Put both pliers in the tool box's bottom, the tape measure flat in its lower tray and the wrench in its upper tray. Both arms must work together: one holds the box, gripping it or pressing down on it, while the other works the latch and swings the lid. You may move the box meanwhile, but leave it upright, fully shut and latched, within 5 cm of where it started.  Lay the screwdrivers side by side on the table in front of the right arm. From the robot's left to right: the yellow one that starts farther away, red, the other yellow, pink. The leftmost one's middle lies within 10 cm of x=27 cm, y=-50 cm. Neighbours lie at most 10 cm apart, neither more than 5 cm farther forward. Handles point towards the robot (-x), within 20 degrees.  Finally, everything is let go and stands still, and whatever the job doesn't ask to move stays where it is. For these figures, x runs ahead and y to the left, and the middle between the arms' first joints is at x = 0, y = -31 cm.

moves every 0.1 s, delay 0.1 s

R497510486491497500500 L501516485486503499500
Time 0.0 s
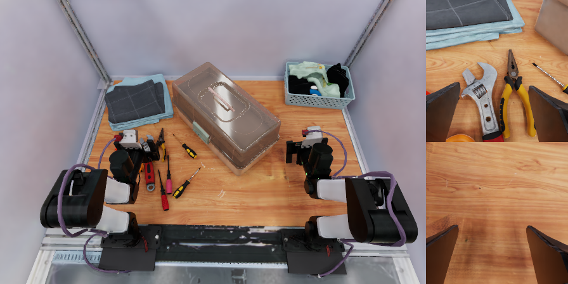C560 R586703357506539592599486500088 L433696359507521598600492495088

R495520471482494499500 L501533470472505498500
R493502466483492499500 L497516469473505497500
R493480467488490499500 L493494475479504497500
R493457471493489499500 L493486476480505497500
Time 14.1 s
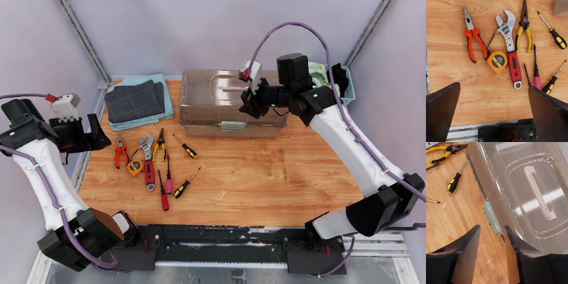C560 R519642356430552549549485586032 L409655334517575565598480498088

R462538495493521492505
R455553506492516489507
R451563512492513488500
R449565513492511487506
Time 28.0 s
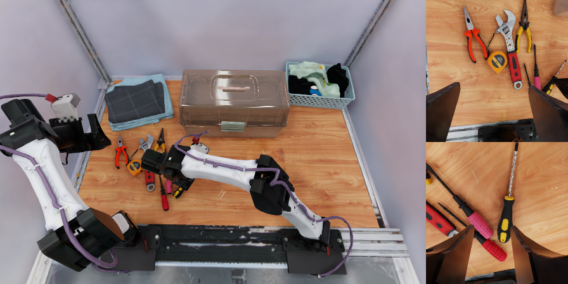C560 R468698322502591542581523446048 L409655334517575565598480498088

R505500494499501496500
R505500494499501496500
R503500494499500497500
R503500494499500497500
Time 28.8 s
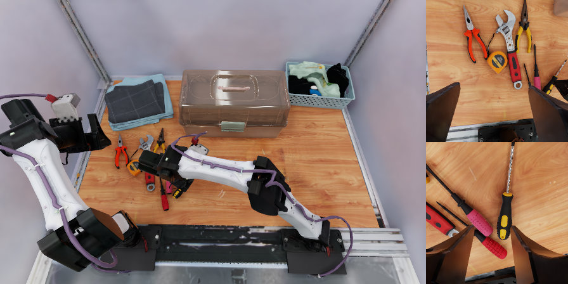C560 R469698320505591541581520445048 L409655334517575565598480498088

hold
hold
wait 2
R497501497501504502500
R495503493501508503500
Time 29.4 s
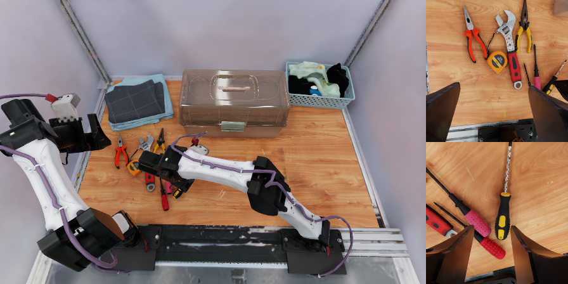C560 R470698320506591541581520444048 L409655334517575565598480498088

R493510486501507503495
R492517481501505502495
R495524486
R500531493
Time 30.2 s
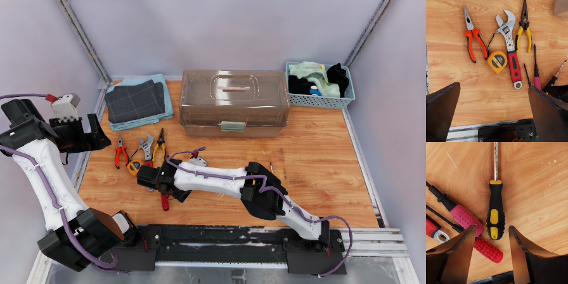C560 R468707314507591540577521440043 L409655334517575565598480498088

R504517504
R505513504
R504509504
R504507504
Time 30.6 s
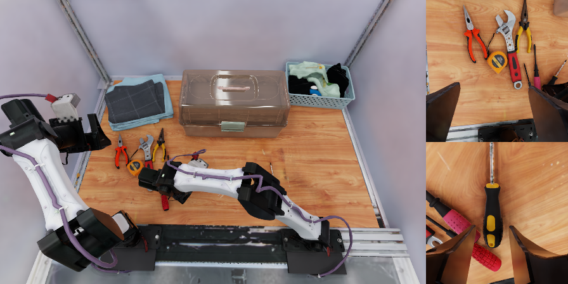C560 R468709314507591540577521440043 L409655334517575565598480498088

R505507504
R505507504
R505506504
R503504504
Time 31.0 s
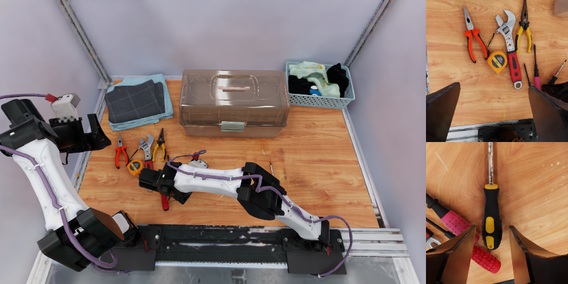C560 R468711313507591540577520440043 L409655334517575565598480498088

R502502503
R501501503
R501501502
R501501502
R501501502
R501501502
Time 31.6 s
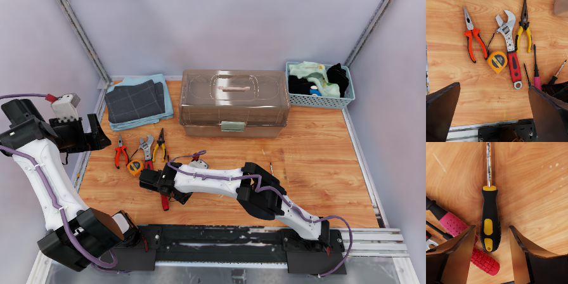C560 R468711314508591541577520440043 L409655334517575565598480498088

hold
hold
hold
R501501500499500499472
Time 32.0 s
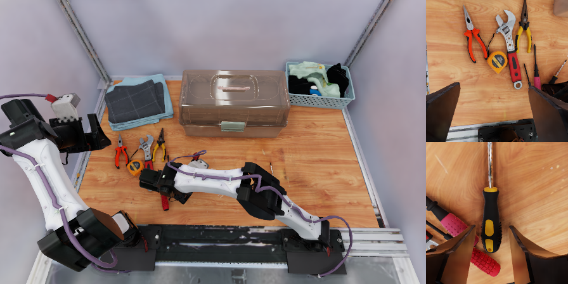C560 R468711314508591541577521440043 L409655334517575565598480498088

R501501500499500499472
R500501499499500499479
R500499499499500500492
R500499499499500500492
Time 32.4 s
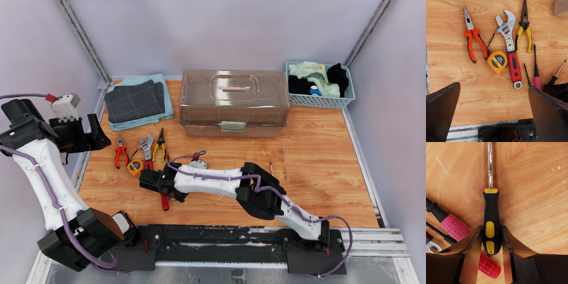C560 R468711314508591542577521440024 L409655334517575565598480498088

R500499499499500500492
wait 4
R512493495497500494490
R524487492496500489490
R511470494497497494490
R494452497499495502490
R484444502501491512490
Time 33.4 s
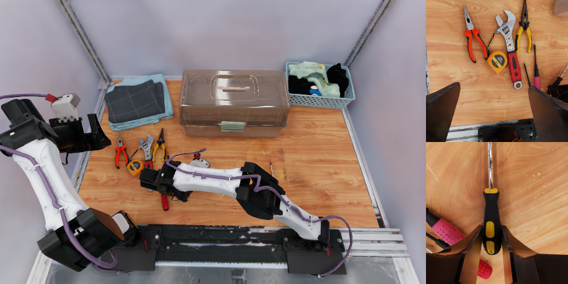C560 R471707314514591540579514440024 L409655334517575565598480498088

R486445503502488518490
R523461499501485512490
R547465498500483510490
R566468497500480509490
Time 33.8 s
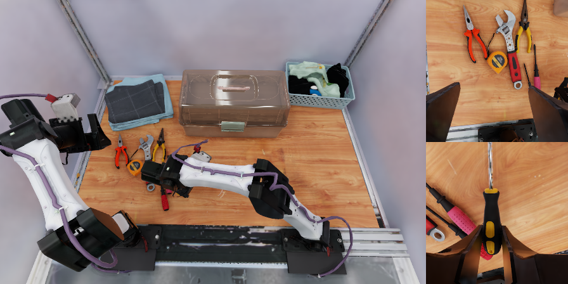C560 R479700314507591540584516448024 L409655334517575565598480498088

R571472498501479509490
R572478497501477508490
R573484496501475507490
R573487494500473507490
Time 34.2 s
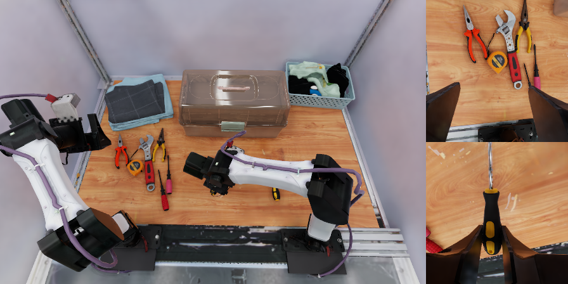C560 R509696313502593538591514461024 L409655334517575565598480498088

R575490493500471506490
R578493488498470505490
R580496484496468504490
R574497486498469505490
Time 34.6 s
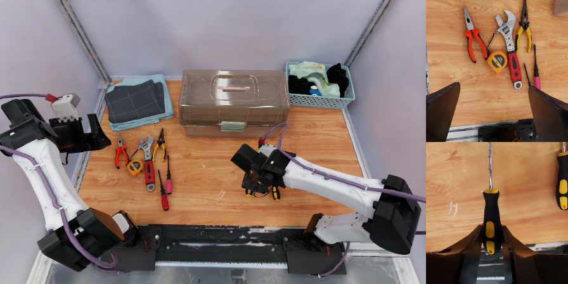C560 R538694312494594534596514477024 L409655334517575565598480498088

R568498488500469506490
R558498492502471507490
R552498496504471508490
R549496510510476506490
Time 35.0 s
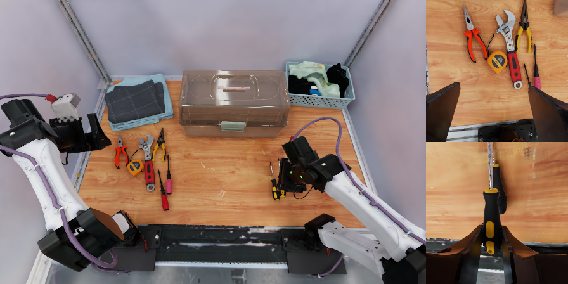C560 R563693311487594531598518488024 L409655334517575565598480498088

R548494523516480504490
R543502528517486502490
R539511530517491501490
R521526522512492501490
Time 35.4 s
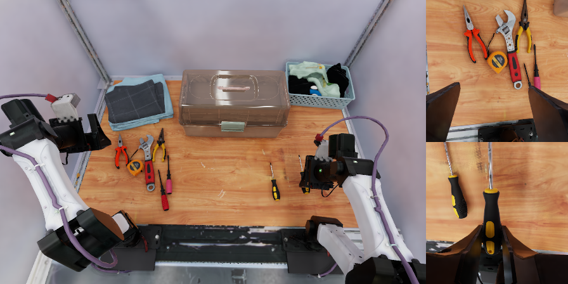C560 R581694315486592537598519490024 L409655334517575565598480498088

R507537513509492501490
R497534510508492501490
R495525512509494501490
R496515515510496501490
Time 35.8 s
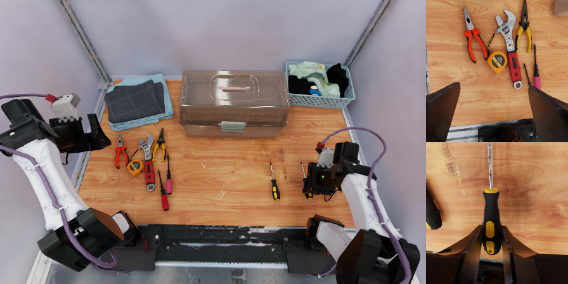C560 R584706312484594531598519492024 L409655334517575565598480498088

R495512514509496501490
R494508509507497502490
R493504506505497503490
R493501507506497503490
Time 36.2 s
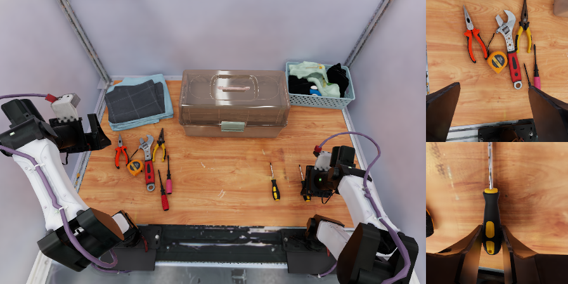C560 R584710312484594532598519492024 L409655334517575565598480498088

R494500507506497502490
R494500508506497502527
R494500508506497502527
R494500507506497502524
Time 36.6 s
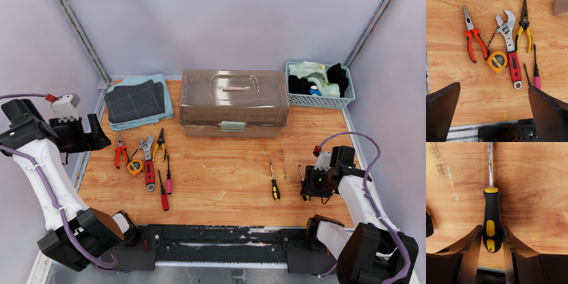C560 R584710312484594532598519492048 L409655334517575565598480498088

R494500508506497502500
R494499507506497502500
R495498508506497502500
R497497507504498501500
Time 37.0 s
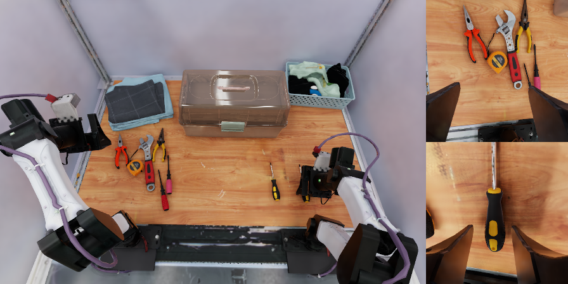C560 R583710313482592535598521494050 L409655334517575565598480498088

R498499504
hold
hold
hold
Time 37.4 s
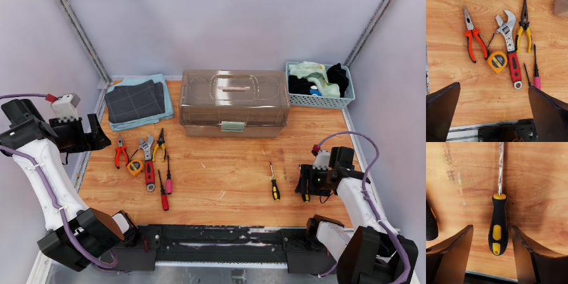C560 R582710314481591537598522496050 L409655334517575565598480498088

hold
hold
hold
hold
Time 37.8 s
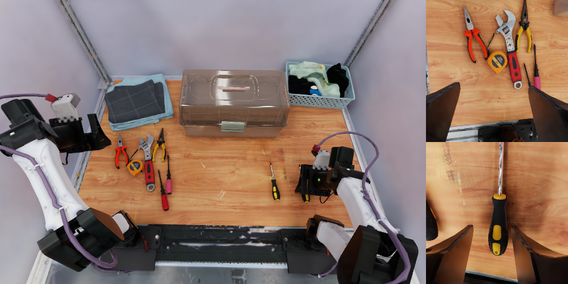C560 R582710314481591536598522496050 L409655334517575565598480498088

hold
R498495490496500501500
R495490481492500503500
R497475486493503502500
R501460495496507501500
R499450512503511499500
R495449520506515497500
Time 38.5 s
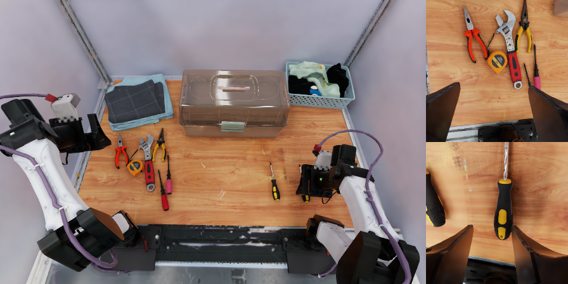C560 R581702313481592534597523493050 L409655334517575565598480498088

R475464518505513498500
R460477516505512499500
R445489513504509500500
R438492516506509501500
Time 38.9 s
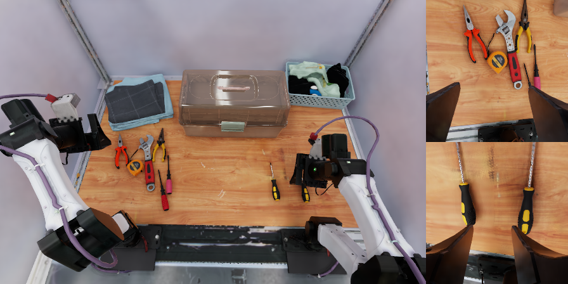C560 R568694316481591537597523495050 L409655334517575565598480498088

R433494519507508501494
R429494522508508501494
R426494525508508501493
R423491527509508502500
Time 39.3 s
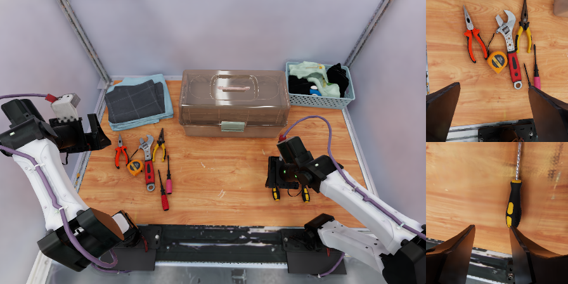C560 R545696315480592534598521503044 L409655334517575565598480498088

R422490528510508502500
R422488527510508503500
R422490526510507502500
R423492524509506501500
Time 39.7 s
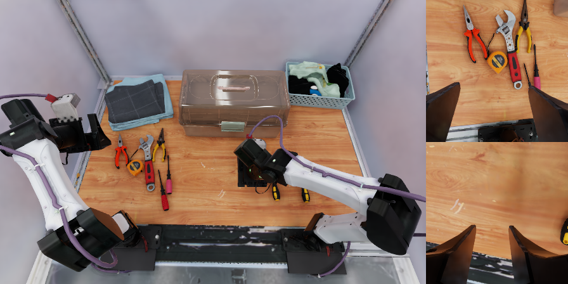C560 R521697317480591535598519506043 L409655334517575565598480498088

R424493523509505500494
R424493522509505500494
R426494520508505499493
R429495519507504498500
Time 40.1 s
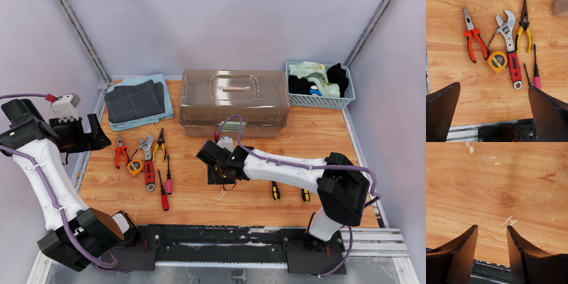C560 R495698321479590538598519509037 L409655334517575565598480498088

R433496517507504497500
R436497516506503496500
R437496516507503497500
R438494517507503499500
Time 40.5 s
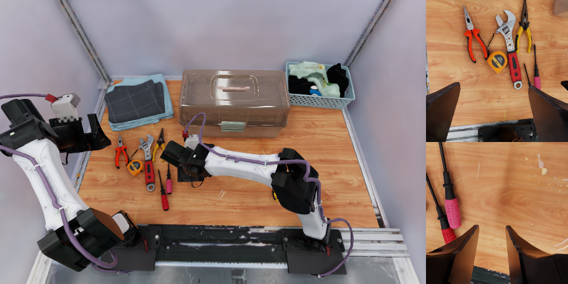C560 R470699324478589540597519511035 L409655334517575565598480498088

R453493515507503500495
R468492514506504500495
R490493511505504499500
R500492510505505498500
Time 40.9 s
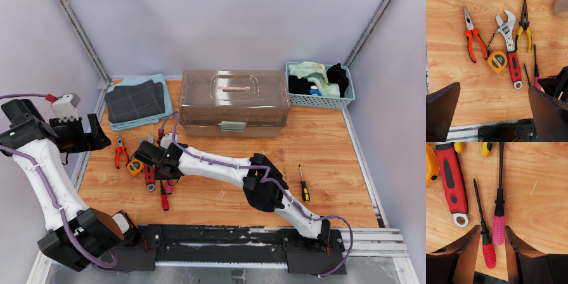C560 R454699326474587542597522513031 L409655334517575565598480498088

R507494508505505498500
R506493509505505498500
R505493509505504499500
R504493509505504499500
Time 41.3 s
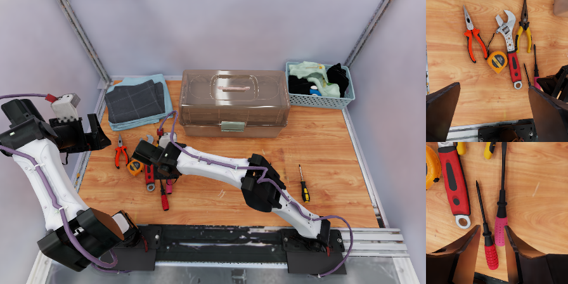C560 R455700326476587542597521513031 L409655334517575565598480498088

R503493508504504499500
R502493506503503500500
R500494504
R500497502
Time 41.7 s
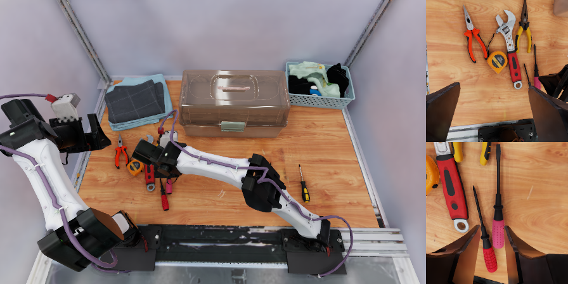C560 R455698328478586546598520510031 L409655334517575565598480498088

hold
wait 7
R495503499501500502500
R491507499502500505500
R494518495501500504500
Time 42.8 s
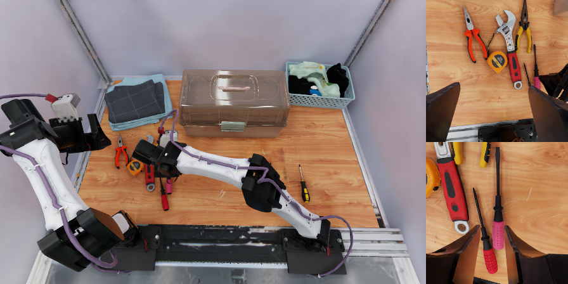C560 R455699328477585547597521510031 L409655334517575565598480498088

R498526491500500502500
R498522492
R494515494501500503500
R493511497501500503500
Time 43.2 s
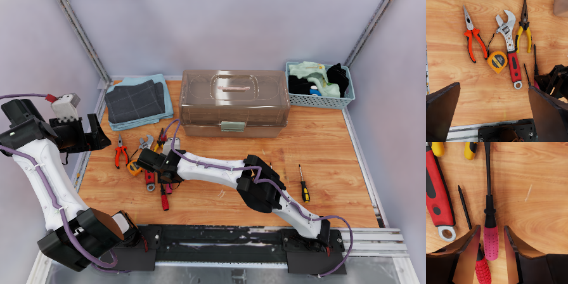C560 R457709325479587545598518510031 L409655334517575565598480498088

R495510498501500502500
R497510498
R500510498
R500507498
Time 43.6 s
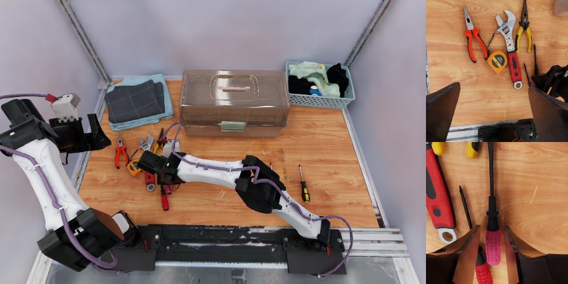C560 R455710326477586546597520510031 L409655334517575565598480498088

R500506498
R500506498
R500506497
R500506498
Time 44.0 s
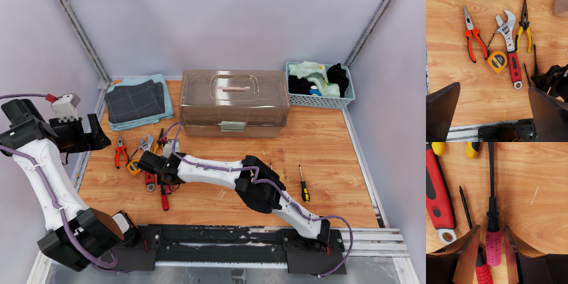C560 R455710326477586546597521510031 L409655334517575565598480498088

R501505498
R501505500
R501503501
R501503501
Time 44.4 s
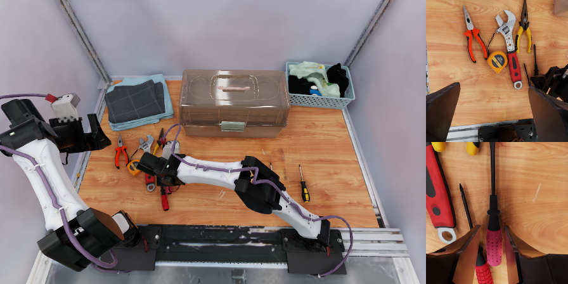C560 R455711325477586546597521510031 L409655334517575565598480498088

R502503501
R502503501
R501503500
R501503500
R501503500
R501503500
R501503500
R501503500
R501503500500500499482
R501503500500500499482
R501502500500500499486
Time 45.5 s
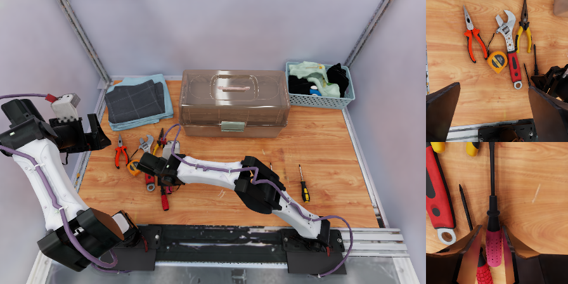C560 R455711325477585547597520510020 L409655334517575565598480498088

R501501500499500499493
R500501500499500499493
R501501500500500499493
hold
hold
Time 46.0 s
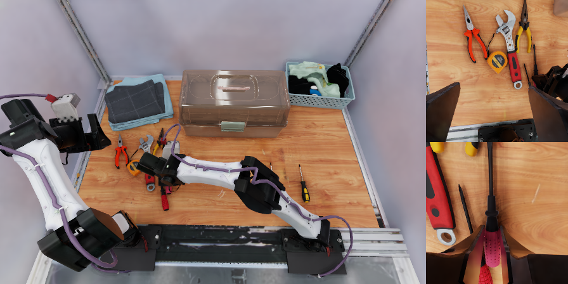C560 R455711325477586547597520510020 L409655334517575565598480498088

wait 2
R512498496498500494490
R523496492496500489490
R514476494497499493490
R503456497499497499504
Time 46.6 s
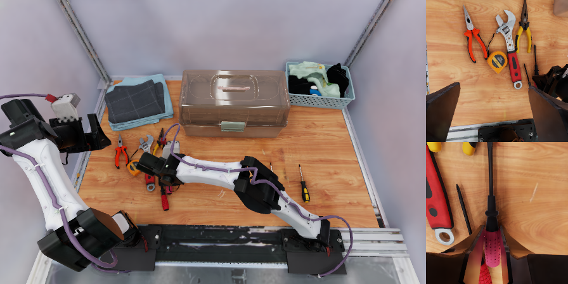C560 R458711324482588545598515509019 L409655334517575565598480498088

R495441503502497509500
R490431507505496518490
R523443503503496515490
R550449500503497513490
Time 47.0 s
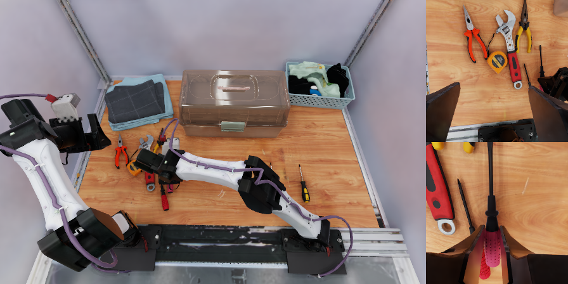C560 R460704324481587545598516511019 L409655334517575565598480498088

R571455499502497511504
R575461501502498510500
R574468500502497510490
R574476497501496509490
